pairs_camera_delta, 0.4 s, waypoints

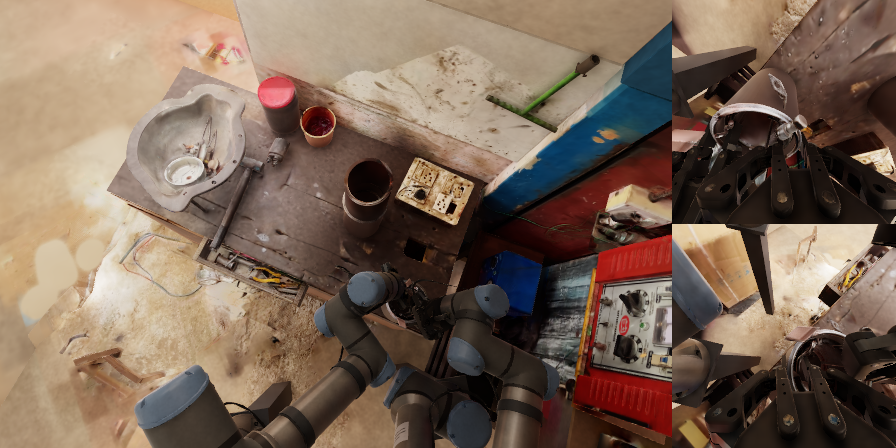R 216 272 1077, -42 34 84, -39 -91 18, 26. L 196 179 1101, 43 12 90, -38 -87 30, 26. Camera 1248, 0 -26 -97

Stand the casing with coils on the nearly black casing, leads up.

R: position x=+0 y=+0 z=+0 grip=-3 | L: position x=+0 y=+0 z=+0 rotation rx=+0.2 ry=-0.2 rz=-0.2 grip=-3
